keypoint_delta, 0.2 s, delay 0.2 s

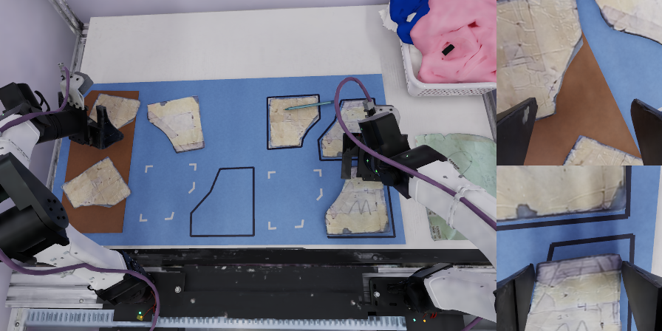R 223 806 271, 3 88 48, 100 0 -6, 82. L -410 781 381, 44 71 55, 88 -21 -44, 88. Camera 849, -6 94 33, 100 7 0

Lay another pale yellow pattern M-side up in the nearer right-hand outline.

R500505500506503493486503499 L470517500469523527448484513
